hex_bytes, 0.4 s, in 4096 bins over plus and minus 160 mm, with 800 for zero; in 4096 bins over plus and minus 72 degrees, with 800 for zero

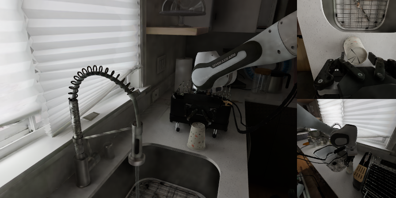R 234 450 818, 0 100 0, -92 0 40, 71. Camera 557, 0 36 93, 100 0 0

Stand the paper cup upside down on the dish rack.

80280580D8038057FF390
